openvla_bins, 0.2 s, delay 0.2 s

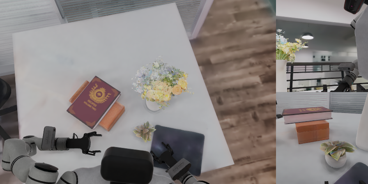R 101 279 1175, -54 -47 70, 79 -57 23, 64. L -175 222 1045, 99 -5 -14, -1 94 -35, 64. Camera 1234, 2 -35 -94

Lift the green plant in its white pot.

116 116 135 141 119 131 255 128 128 128 128 128 128 253
